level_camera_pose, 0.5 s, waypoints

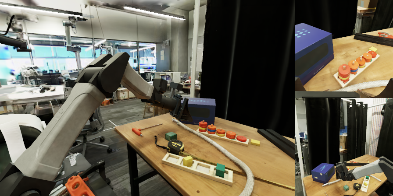R 183 245 653, 93 33 18, 19 -1 -98, 54. Camera 330, -1 21 98, 100 3 0
R546561413593533518519499402054

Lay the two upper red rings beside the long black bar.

R552568414593533514515498401054
